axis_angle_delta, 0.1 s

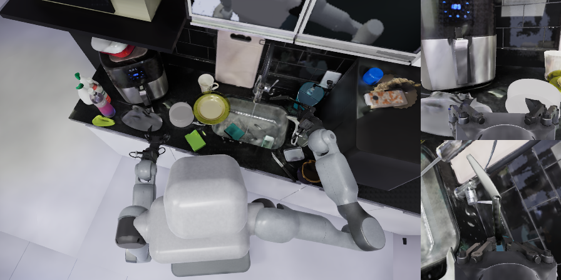R 540 -517 236, 86 -6 -51, 42 -51 75, 13. L 532 216 105, 95 -13 -27, -13 -99 0, 89. Camera -40 -47 1248, 38 -1 -92, -6 -100 -2

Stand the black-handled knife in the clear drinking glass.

right position: -1.8 -1.8 2.8; rotation: -0.98 0.05 0.17 14.8; gripper: 0.0
